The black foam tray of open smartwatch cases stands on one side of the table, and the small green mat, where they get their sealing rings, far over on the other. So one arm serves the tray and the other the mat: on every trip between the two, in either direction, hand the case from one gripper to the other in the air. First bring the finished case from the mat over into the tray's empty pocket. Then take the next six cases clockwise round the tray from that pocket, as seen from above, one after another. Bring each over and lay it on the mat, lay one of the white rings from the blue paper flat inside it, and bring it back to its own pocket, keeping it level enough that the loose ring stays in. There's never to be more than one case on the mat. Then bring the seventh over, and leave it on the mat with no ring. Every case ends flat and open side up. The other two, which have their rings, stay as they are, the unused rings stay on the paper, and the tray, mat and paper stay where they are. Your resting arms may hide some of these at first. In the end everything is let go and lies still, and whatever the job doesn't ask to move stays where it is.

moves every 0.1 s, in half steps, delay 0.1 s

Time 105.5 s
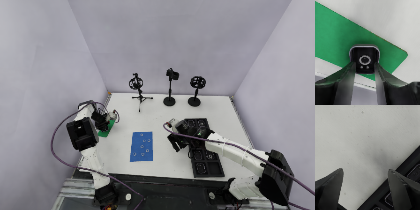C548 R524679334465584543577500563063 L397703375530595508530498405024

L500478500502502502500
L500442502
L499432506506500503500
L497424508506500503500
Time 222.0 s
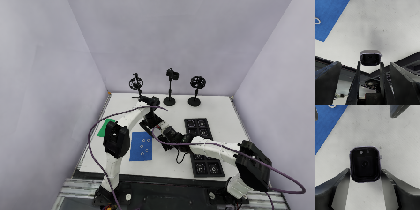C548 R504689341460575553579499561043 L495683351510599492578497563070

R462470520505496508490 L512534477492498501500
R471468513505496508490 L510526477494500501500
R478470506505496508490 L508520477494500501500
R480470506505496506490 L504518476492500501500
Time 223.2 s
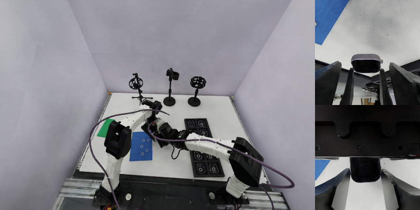C548 R500686344457572554578500563043 L496688347508599487578501563070

R498494498 L504496496
R500496498 L502494500
R500496500 L502494500
R502496500 L500494502
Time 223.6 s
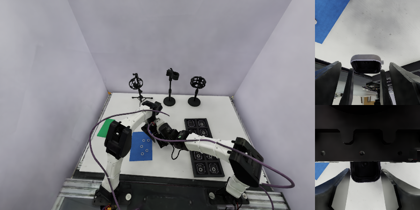C548 R499686344457572554577500563043 L496689347509599486577502563070

R502496500 L500496502
R502496502 L500496502
R502496502 L500496502
R502496500 L500496502
L500496500
L500496502
hold
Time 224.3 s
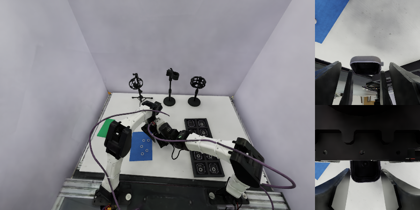C548 R499685344456572554577500563043 L496688347509599487577501563070

R502504500
R502506500
R502506500
R502506500
R502504500
R502506500
R502504500 L500500500500500500460
R502504500 L500500500500500500460
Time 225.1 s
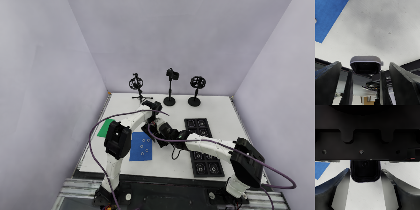C548 R499685344456572554577500563043 L496688347509599487577501563060

L500500500500500500460
L500500500500500500460
L500500500500500500460
L500500500500500500460
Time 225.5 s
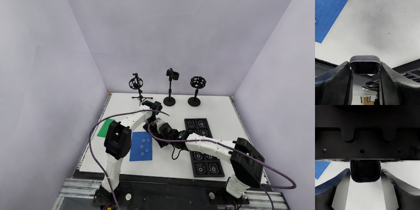C548 R499685343456572554577500563043 L496688347509599487577501563044

R500502502500502500521
R500500502500500500521
R500500502500500500520
hold
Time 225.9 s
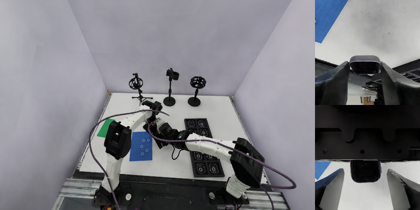C548 R499685344456572554577500563063 L496688347509599487577501563044

R518494482498500496500 L481500512498514500490
R535486463496502496500 L462500524498526500490
R569480447496496496500 L421500538498552500490
R593470439496492496500 L380514544494574503490
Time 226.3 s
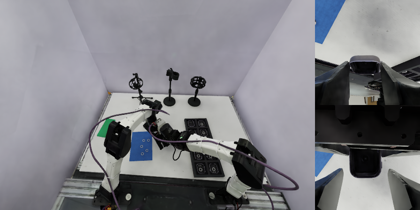C548 R503684341457572554577500563063 L495685350511599490583496556044

R604472450498492498500 L337528540491590509490
R605480464498494498500 L316534532489602511490
R591494483496500496500 L318530527489610509490
R575504489496502496500 L326524529491614507490
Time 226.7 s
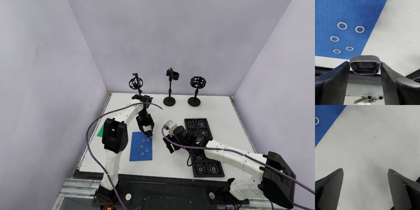C548 R518678335455570555577500563063 L472687358506599487598497522044

R543508492496500496500 L334524532493616507490
R525512490493498495500 L340526531493616507490
R511510491493496495500 L342526533493616509490
R505510491494496497500 L343524539493616509490
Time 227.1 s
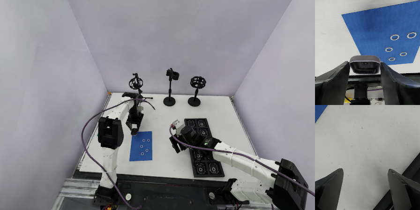C548 R523678335456570556579500562063 L451688364498599488596498472044

R505508493496496496500 L341526543495614509490
R505508493496498496500 L342528549495614509490
R506508495496498496500 L336530550495614509490
R506506495 L334530546493614509490
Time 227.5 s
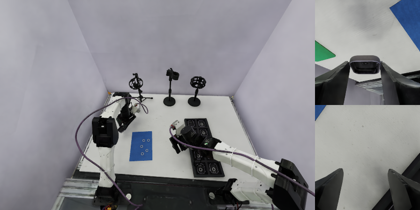C548 R523679334456571555578500563063 L430689370491599492571501430044

R502504498 L334530546495604509490
L334524550499594508490
L360536544503560508490
L387552537505530508490
